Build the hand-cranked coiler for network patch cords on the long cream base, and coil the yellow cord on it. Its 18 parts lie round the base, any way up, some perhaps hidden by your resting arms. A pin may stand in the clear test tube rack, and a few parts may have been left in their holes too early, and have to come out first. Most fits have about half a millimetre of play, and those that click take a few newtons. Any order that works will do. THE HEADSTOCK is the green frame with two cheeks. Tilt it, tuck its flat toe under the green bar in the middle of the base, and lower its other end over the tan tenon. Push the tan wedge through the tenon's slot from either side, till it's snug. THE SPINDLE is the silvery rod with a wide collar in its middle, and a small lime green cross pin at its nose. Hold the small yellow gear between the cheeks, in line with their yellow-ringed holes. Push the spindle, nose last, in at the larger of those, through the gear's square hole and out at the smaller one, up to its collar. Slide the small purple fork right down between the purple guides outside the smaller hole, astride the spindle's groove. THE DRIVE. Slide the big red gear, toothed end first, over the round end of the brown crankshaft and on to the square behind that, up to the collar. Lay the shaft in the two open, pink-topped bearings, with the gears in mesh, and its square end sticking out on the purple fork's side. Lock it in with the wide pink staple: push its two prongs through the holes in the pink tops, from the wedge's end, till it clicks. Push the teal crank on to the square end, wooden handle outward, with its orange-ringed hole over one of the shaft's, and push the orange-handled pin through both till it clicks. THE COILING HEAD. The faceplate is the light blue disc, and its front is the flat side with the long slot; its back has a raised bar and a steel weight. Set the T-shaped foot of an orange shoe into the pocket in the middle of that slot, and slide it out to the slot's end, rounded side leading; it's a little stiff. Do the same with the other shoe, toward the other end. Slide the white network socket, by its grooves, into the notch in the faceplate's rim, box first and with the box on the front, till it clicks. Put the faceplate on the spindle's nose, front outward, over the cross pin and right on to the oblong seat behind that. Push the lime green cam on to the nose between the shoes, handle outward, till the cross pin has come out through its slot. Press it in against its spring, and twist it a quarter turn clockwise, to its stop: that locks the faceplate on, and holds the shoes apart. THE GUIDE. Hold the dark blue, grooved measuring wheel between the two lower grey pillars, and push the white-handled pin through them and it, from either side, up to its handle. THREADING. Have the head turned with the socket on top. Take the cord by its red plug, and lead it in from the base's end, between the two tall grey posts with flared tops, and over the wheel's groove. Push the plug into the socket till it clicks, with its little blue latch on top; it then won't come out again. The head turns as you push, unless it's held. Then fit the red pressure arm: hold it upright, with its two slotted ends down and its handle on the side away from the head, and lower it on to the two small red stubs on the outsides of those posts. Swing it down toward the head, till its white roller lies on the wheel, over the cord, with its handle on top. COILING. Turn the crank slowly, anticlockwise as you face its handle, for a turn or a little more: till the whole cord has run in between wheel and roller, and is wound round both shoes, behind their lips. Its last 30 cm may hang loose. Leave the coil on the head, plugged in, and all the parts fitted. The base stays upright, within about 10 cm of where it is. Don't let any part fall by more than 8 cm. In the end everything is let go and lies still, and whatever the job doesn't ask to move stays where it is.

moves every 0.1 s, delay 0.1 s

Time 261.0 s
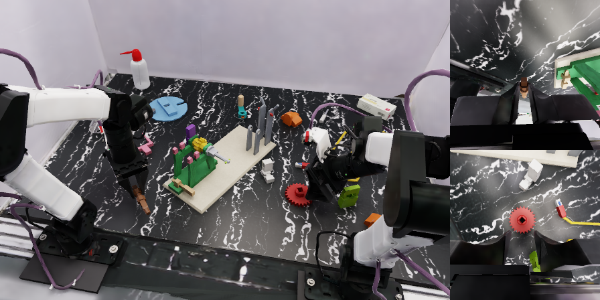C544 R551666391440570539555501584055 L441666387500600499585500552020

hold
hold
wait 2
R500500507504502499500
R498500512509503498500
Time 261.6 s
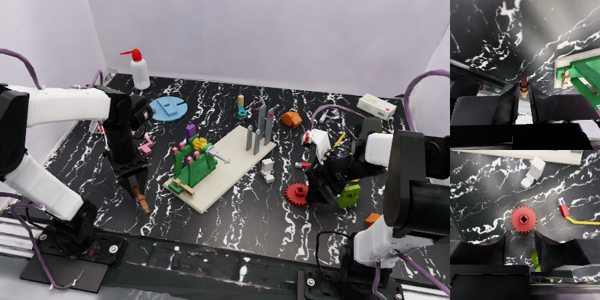C544 R551667390440570538555502584055 L441666387500600499585500552020

R496502514511504498500
R496500517513505497500
R495501517509503498500
R495503517506502498500
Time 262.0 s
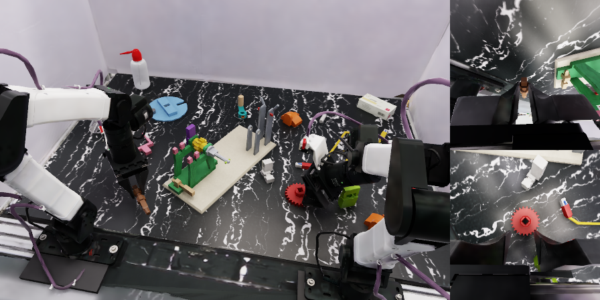C544 R549669390441568542557498582055 L441666387500600499585500552020

R495503515503501498500
R496504512
R497505510500501498500
R498505509499500498500
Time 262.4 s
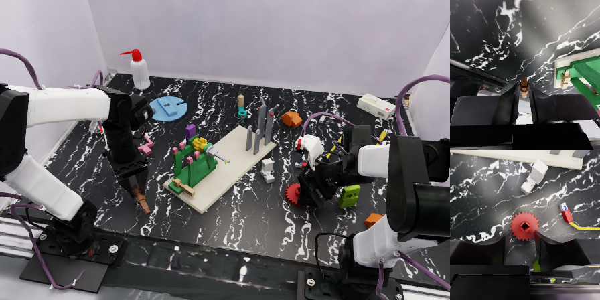C544 R547671392440568543556497583055 L441666387500600499585500552020

R497506509498499498500
R496505510498499498500
R496505510497499498500
R498504508497499498500
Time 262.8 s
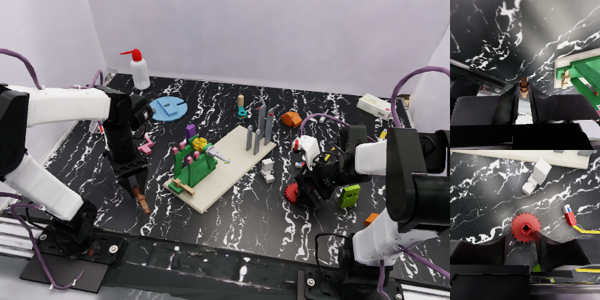C544 R546672393439569540554500584055 L441666387500600499585500552020

R500505505497500498500
R501505502498501498500
R501505501498501498500
R501505501498501498500
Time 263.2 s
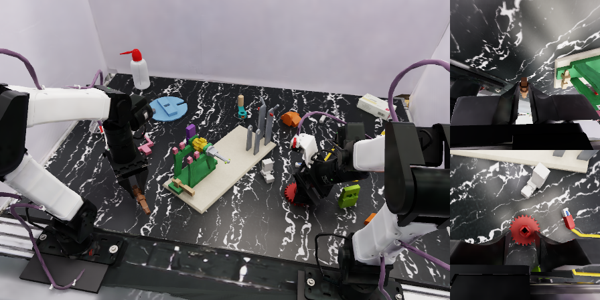C544 R545672394439569539554500584055 L441666387500600499585500552020

R501505501498501498500
R502504501498501498500
R501504501498501498500
R501504501498501498500
R501504501498501498500
R501505501498501498500
R501504501498501498500
R501504501498501498500
R502505501498501498460
R501505501498501498460
R501504500497501498460
R501505498497501498475
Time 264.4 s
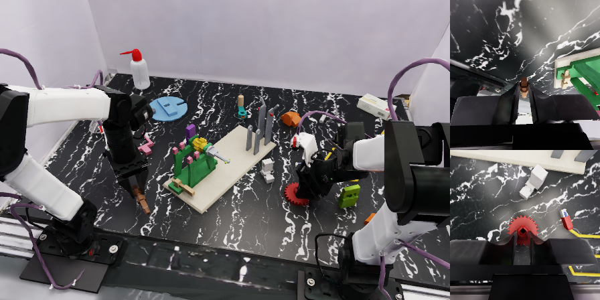C544 R545672395439568540554499584026 L441666387500600499585500552020

R501505498497501498475
R501505498497501498474
R501505497497501498490
R501505497497501498490
R501505497497500498490
R501505497497500498490
R501505497497500498490
R501505497497500498490
R501505498497500498490
R501505497497500498490
R501505497497500498490
R502505497498500498490
R502505497498500498490
R501505497498501498490
R501505497497501498490
R502493492495501497490 L499500500500499500490
R502482486492501497490
R497467490498499496490
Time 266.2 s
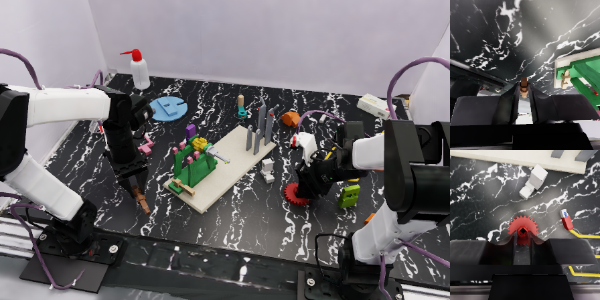C544 R545672394440571537554502584026 L441666387500600499585500552020

R492454496507497496490
R491456505512497497490
R486454509519495497490
R481455509522494496490
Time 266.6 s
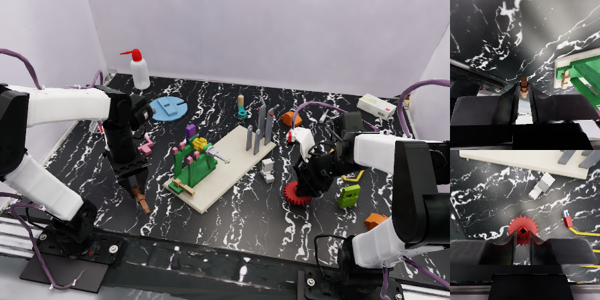C544 R543664390441572536551499586026 L441666387500600499585500552020

R483462509519495496490
R480459508522494497490
R481459507522495496490
R484464507519496497490
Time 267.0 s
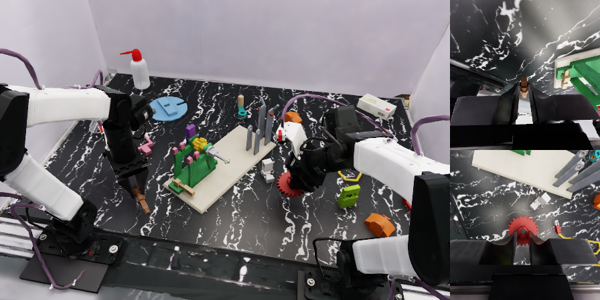C544 R536655389441569542542482589026 L441666387500600499585500552020

R481458507522495498490 L501499499500500499490
R481456508523495498490 L502499497499500498490
R483459509521496498490 L502499497
R478451508524494499490 L518489501497501491490
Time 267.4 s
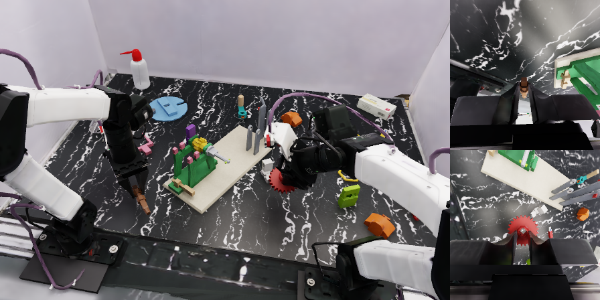C544 R531650387440567545533470589026 L441666387501600499585500552020

R477445511527494499490 L533478505495503485490
R469436509531492499490 L548465511493504479490
R466430509534490500490 L557457516493505475490
R467427510535491500490 L559455513492507474490
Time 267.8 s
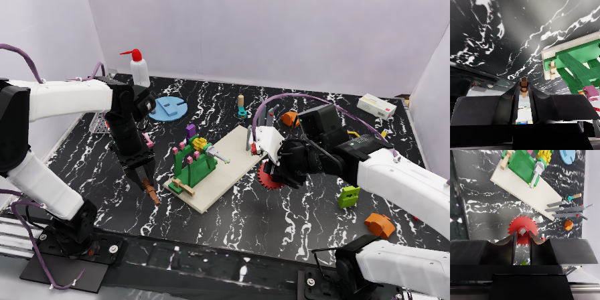C544 R522642383438562547519453586026 L452658391517599497585487551020

R468425511535491501490 L558453510491508473490
R467424509535491502490 L558453509491509473490
R466422508535490503490 L558453509491510472490
R465423506534490503490 L557455508491511472490
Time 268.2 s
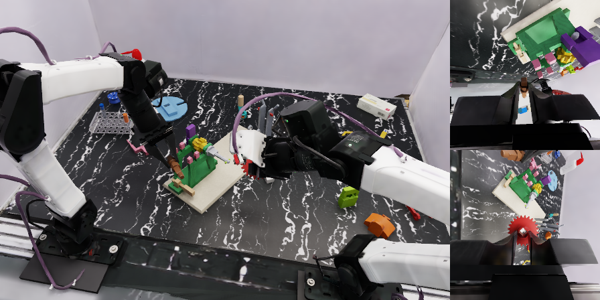C544 R512630381433555550503434575026 L469645397540591490583469547020

R465423505534490503490 L556456508491511472490
R468428505530491505490 L553459507492511472490
R472433504527492506490 L548463505492510474490
R479441506522495508490 L539469502493509477490
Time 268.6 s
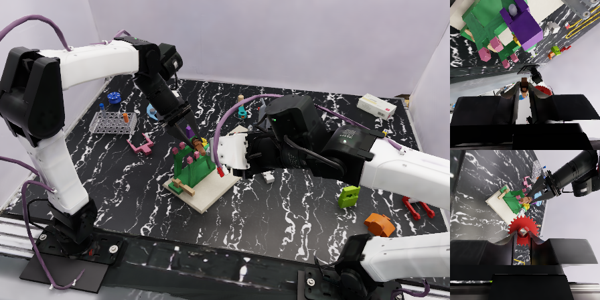C544 R503621379429549550490422562026 L481636401556581482578455543020

R486449506517498509490 L535472503495509479490
R491455507513500511490 L531474504496508480490
R494458507511501511490 L529475504497508481490
R494459507510501512490 L526477504498507482490
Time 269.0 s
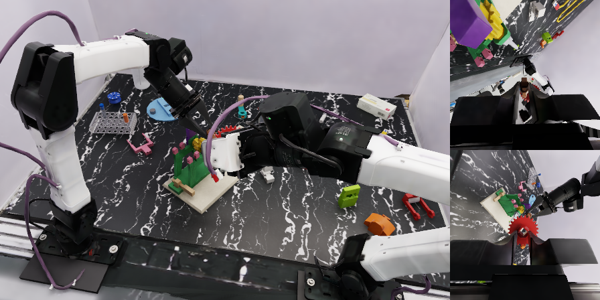C544 R500618379427547550485418555026 L490630402566570474573446542020

R494460506509500512490 L521481502499506486490
R494460506509500512490 L518484502499505487490
R494460506509500512490 L517485502499505489490
R494462506508500511490 L517486503499505489490
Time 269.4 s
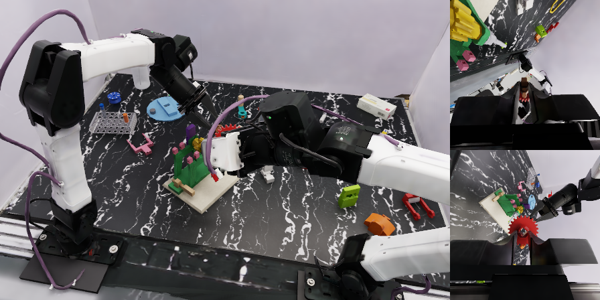C544 R499615379426544551487416553026 L494627404571563471569441541020

R496470505507501510490 L517487504499505490490
R498480503505501507490 L516488503500505490490
R500490502503501504490 L516488503500505490490
R501498501 L513489502500504491490
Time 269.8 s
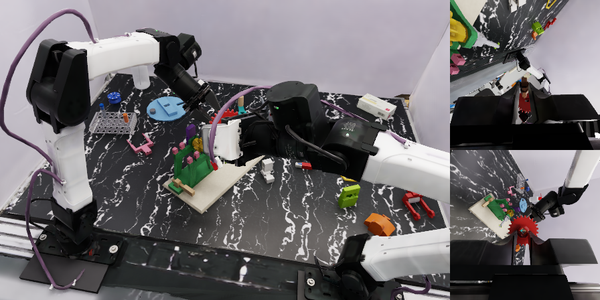C544 R498607380423534554495412548026 L497626405573561469568439540020

R501503501 L511490501500504492490
R500505500 L508491500500503493490
R501505500 L508491500500503493490
R500505500 L507492500501503493490
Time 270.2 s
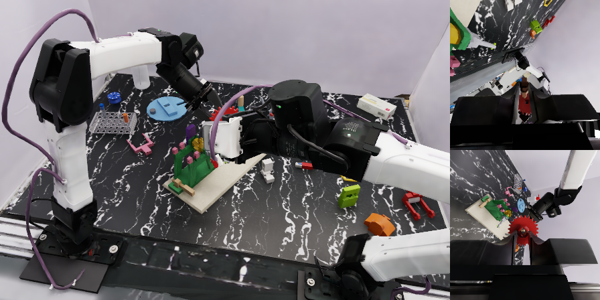C544 R498607380423533555496412547026 L498625405574559468567438540020

R500505500 L507492500501503493490
R500505500 L507493500501503494490
R500505500 L505495501500502496490
R500505500 L503497501
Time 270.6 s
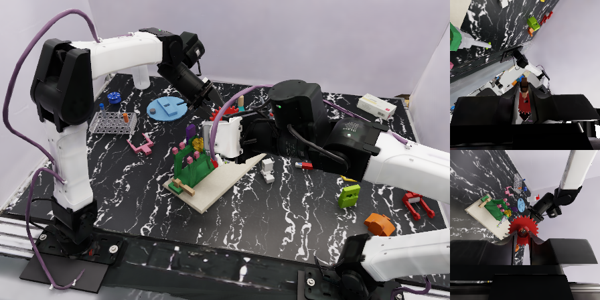C544 R498607381423533555496412547026 L500624405576556467565434538020

R500505499
R500505499
R500505500
R500505500
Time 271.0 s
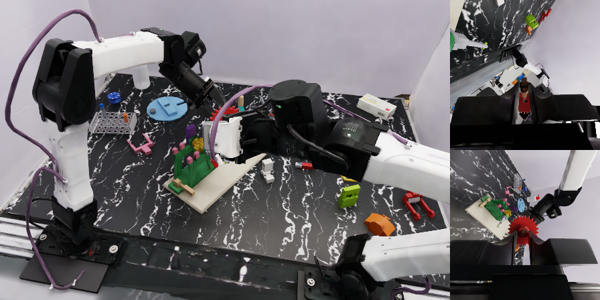C544 R498607381423533555495412547026 L500623405576555466564433538020

R500505500
R501504501
R502506503499501498490
R503507505498502498490
R503509506498502498490
R503508506498502498490
R503506504
R501504501
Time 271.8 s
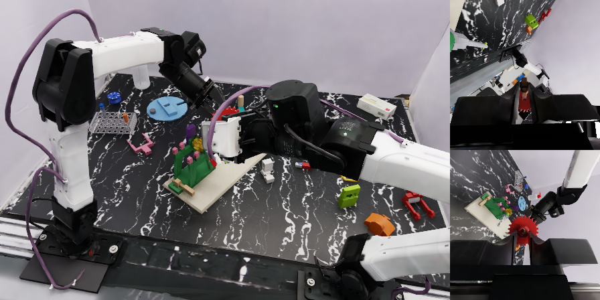C544 R498608382425535556495413548026 L500623405576555466564433538020

R501503500
R501503500
R501503500
R501503500
R501502500
R501502500
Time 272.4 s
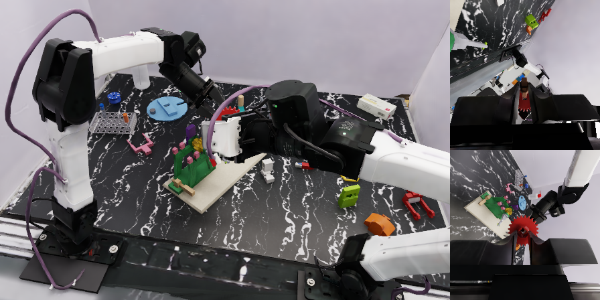C544 R499609382425536556495413549026 L500623405576555466564433538020

hold
hold
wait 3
R499501501
R498502503500500499490
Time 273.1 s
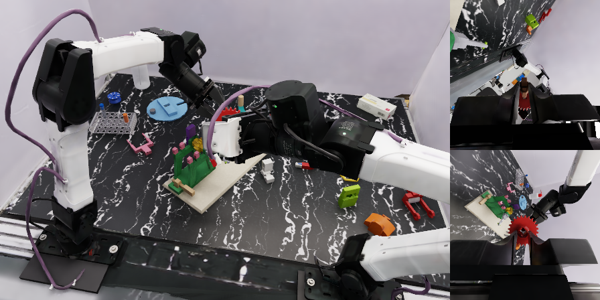C544 R499609383425536556494413549026 L500623405576555466565434538020

R498503505500501499490
R498502506500501499490
R499501507500502499490
R499500507500502499490
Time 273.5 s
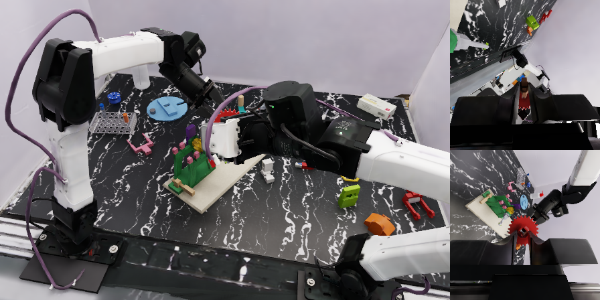C544 R498611383426538556493413550026 L500624405576556466565434537020

R499499506 L500498499
R500498505 L500498498
R500497503 L500498498
R500496502 L501498498
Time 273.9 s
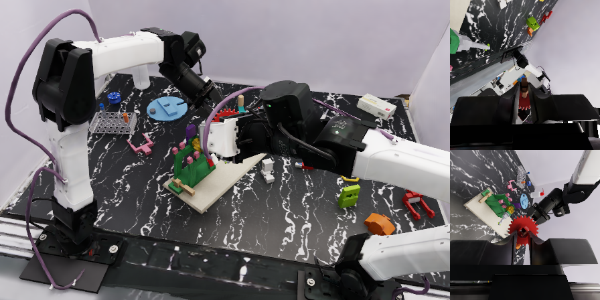C544 R498612385427539556493414550026 L500624406576556467565434537020

R500496502 L501498498
R500496502 L500498498
R500496502 L500498499
R500496501 L500498499
R500496500 L500498498
R500496500
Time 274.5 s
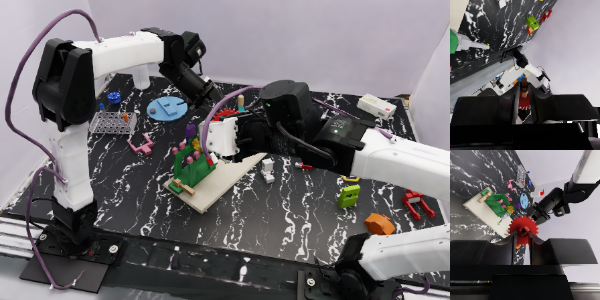C544 R498611385427539557493414550026 L500623405576555466565434537020

R500497499
R499498499
hold
hold
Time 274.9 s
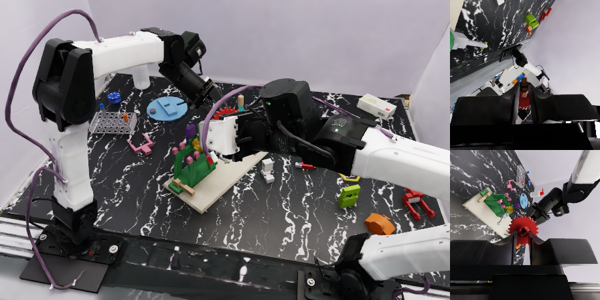C544 R498611385427539557493414550026 L500623405576555466564433538020

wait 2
R502503504500503500490 L500499497499501500490
R505506508501505499490 L500497494498501499490
R502505508501505500490 L500497495
R498504506501505502490 L499498496
R497504505501501505490 L499497496
R498504504502498507490 L499497497
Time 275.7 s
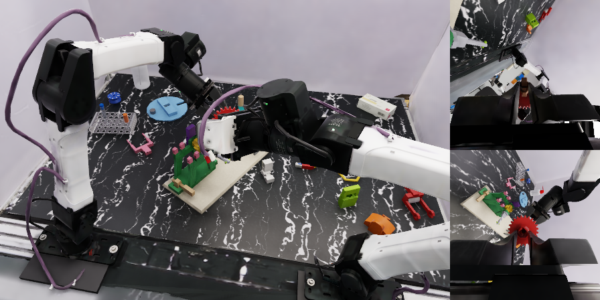C544 R498611386429539559494413550026 L500623405577554465564434539020

R502510504501495504490 L499498497
R504515504501493501490 L499498497
R505515504500495494490 L499498497
R506515506500499487490 L499498497
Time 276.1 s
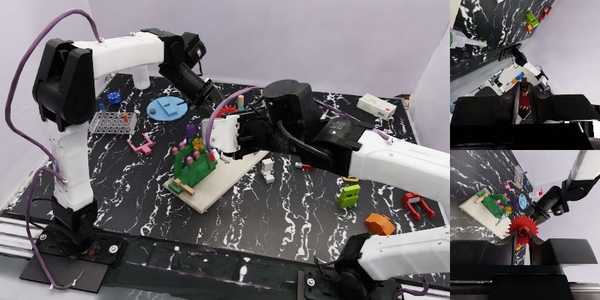C544 R498612388426536556496413549026 L500623405577554465564434539020

R502509508500503491490 L499498497
R498503509500507496490 L499497497
R498502506501504504490 L500497498
R498501504502501511490 L500498499
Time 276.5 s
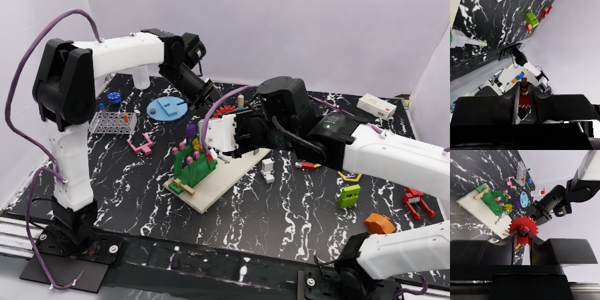C544 R498613390428540557491414550026 L500623404577553464564434539020

R502507504502497508490 L500498499
R505513502501495503490
R505513502500495500490
R505514504500498493490
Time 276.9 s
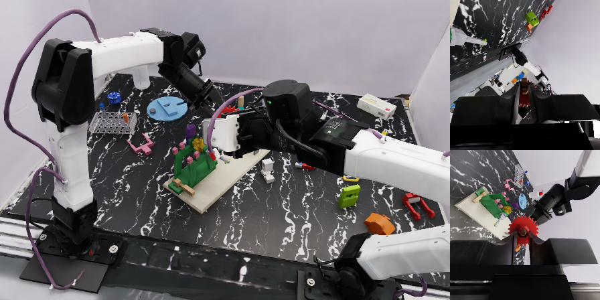C544 R498614390425536555495413549026 L500623404576554465564434539020

R506514506499502488490
R503511507500504490490
R502508508500505493490 L501499500501501500490
R501506507501506497490
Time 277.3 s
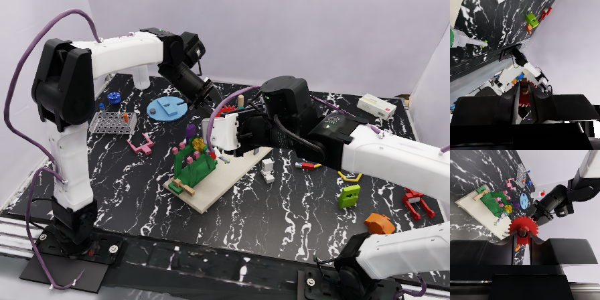C544 R498614391427540555490414549026 L500623405577554465564434539020

R501505507501506498490 L501499499
R502505507501504500490 L501500502501500500490
R503504506501502503490 L501501504502499501490
R502504505501500504490 L500502506
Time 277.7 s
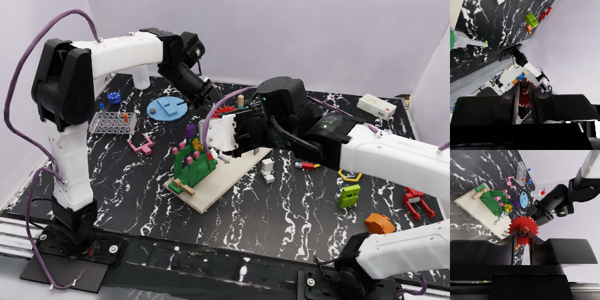C544 R498614391428540556490413549026 L500623405577554465564433538020

R501504504501500504490 L500502506
R501504504501500503490 L500502505
R501505504 L501502505
R501505504 L501502505
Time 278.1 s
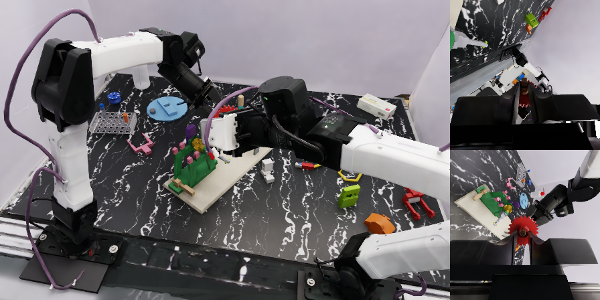C544 R498614391426539555491413549026 L500623405577554465564433538020

R501505504 L500502505
R501504504 L501502505
R501504503 L501501504
R501503502 L501501503
